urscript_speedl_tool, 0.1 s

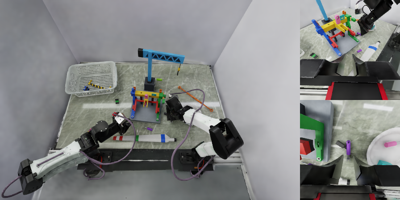R 167 916 407, -6 87 49, 99 0 12, 35. L -98 794 320, 74 22 64, 66 -1 -76, 25. Camera 952, 2 86 50, 100 -2 0

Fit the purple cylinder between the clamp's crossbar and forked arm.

speedl(in_tool([-0.002, -0.001, 0.020, 0.00, 0.00, 0.00]), a=5) # right
rq_move(148) # right
speedl(in_tool([0.000, 0.000, 0.000, 0.00, 0.00, 0.00]), a=5) # left
rq_move(185) # left
